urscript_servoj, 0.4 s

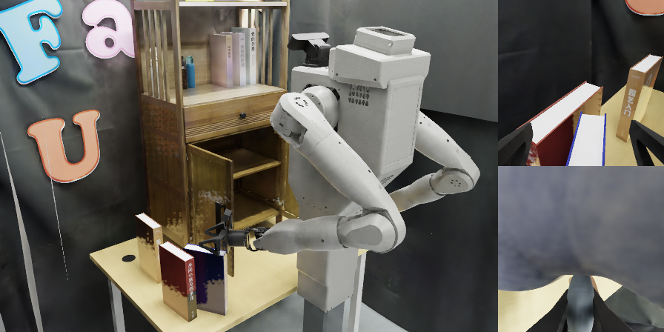R joints 51 -24 -19 95 62 39 -5, 209 -430 113, 77 40 -49, 56 -7 82, 15. L joints -57 -4 11 -125 10 -18 -27, 219 411 301, 76 64 -8, 65 -76 0, 81. Camera -914 1177 1067, 71 -61 -34, -65 -76 0
servoj([0.8966, -0.4146, -0.3251, 1.6523, 1.0783, 0.6805, -0.0893]) # right
rq_move(211) # right
servoj([-0.9966, -0.0779, 0.1873, -2.1732, 0.1688, -0.3170, -0.4784]) # left
rq_move(24) # left

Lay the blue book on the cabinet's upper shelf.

servoj([0.9093, -0.4248, -0.3263, 1.6636, 1.0668, 0.6780, -0.0990]) # right
rq_move(225) # right
servoj([-0.9961, -0.0806, 0.1816, -2.1713, 0.1605, -0.3185, -0.4807]) # left
rq_move(23) # left
